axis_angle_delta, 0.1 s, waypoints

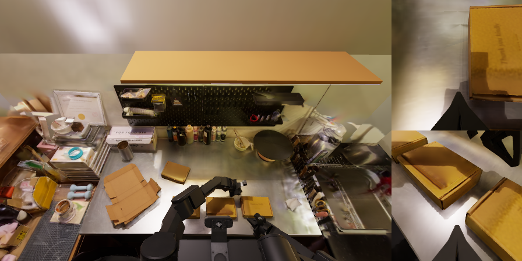R 251 -240 72, 61 59 -53, 69 -72 -1, 0. L 429 -225 69, 1 -71 -71, -100 0 -1, 0. Camera -92 77 1235, 68 0 -73, 0 -100 0

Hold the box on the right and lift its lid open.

right position: -0.1 -0.6 -0.9; rotation: -0.56 0.73 -0.39 1.2
left position: 0.2 -0.5 0.0; rotation: 0.72 -0.53 0.46 0.6
